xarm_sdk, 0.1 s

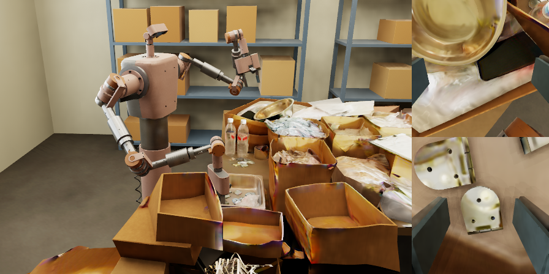R 506 -354 30, 5 6 -100, 69 -73 -1, 47. L 458 391 420, 28 2 -96, -67 -72 -21, 78. Camera 944 -1737 868, -32 88 -34, 94 34 0
right.set_servo_cartesian([505.8, -354.4, 29.6, -179.7, -4.3, 43.3])
right.set_gripper_position(518)
left.set_servo_cartesian([458.3, 391.2, 419.7, -167.8, -10.6, -45.2])
left.set_gripper_position(850)

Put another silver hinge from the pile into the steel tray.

right.set_servo_cartesian([505.2, -347.6, 66.3, -179.8, -4.6, 43.2])
right.set_gripper_position(502)
left.set_servo_cartesian([458.4, 391.1, 419.7, -167.8, -10.6, -45.2])
